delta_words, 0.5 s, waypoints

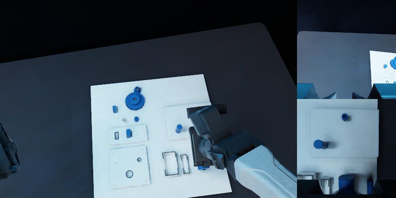R 153 721 153, -5 94 34, 99 0 14, 27. L -287 518 126, -19 63 75, 97 1 23, 31. Camera 769, 0 91 42, 100 0 0

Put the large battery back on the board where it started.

R right 1 down 5 near 3 ccw 1 close 11 L right 0 close 1
